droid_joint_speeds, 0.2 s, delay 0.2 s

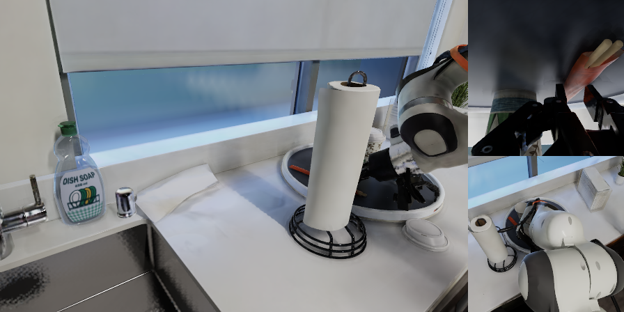R joints -33 30 34 -114 114 167 -146, 695 -2 36, 71 35 -61, -44 90 1, 23. Camera 140 548 416, 84 -36 -41, -38 -92 5

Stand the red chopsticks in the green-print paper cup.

[-0.05, -0.34, 0.19, -0.19, -1.22, 0.26, 1.43, 0.85]
